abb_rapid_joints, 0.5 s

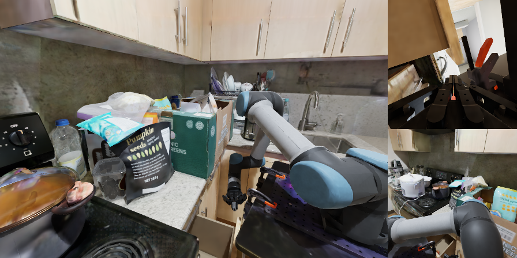R joints -226 -19 95 -73 -64 17, 362 -31 307, -31 95 4, -90 -31 31, 1. Camera 220 575 885, 50 -81 -31, -85 -53 1
MoveAbsJ [-226.3,-19.5,94.9,-72.6,-64.5,16.6], vmax, fine, tool0;
g_MoveTo 1.2;

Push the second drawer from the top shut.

MoveAbsJ [-228.1,-15.9,97.0,-78.7,-73.9,1.8], vmax, fine, tool0;
g_MoveTo 0.3;
